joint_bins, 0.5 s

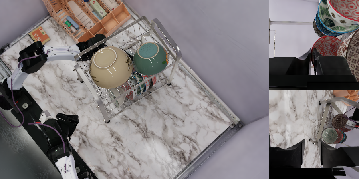R joints 73 63 48 -31 16 -45, 147 -43 171, 45 56 -70, 77 16 62, 39. L joints -19 129 89 25 48 90, 548 3 162, 36 -92 -18, -24 10 -97, 9. Camera 222 -401 1592, 16 19 -97, 75 -66 0

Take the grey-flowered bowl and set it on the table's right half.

128 128 128 128 128 128 115 154 103 108 124 151 120 0
